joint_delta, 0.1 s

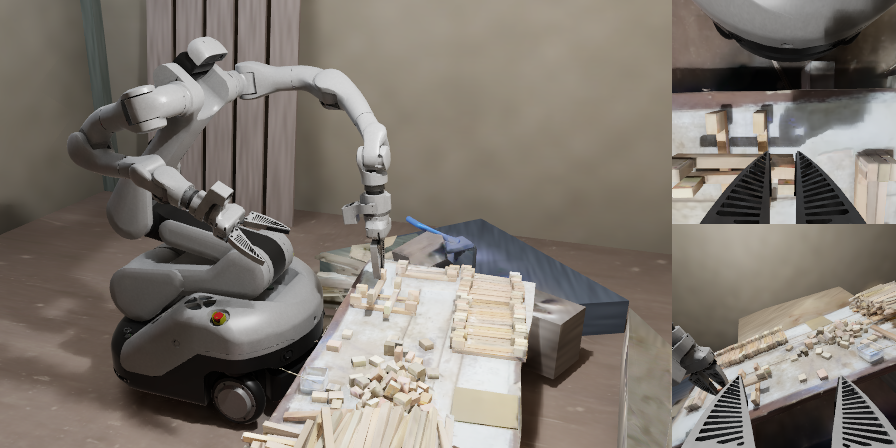R joints -123 15 14 -167 22 -31 10, 340 -268 224, 92 1 -40, -12 -94 -31, 119. L joints -45 6 126 -61 1 -32 -53, 547 -4 71, 8 0 -100, -5 100 -1, 31. Camera 1011 -1675 849, -32 88 -34, 94 34 0

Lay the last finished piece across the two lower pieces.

L529484506538513489512487
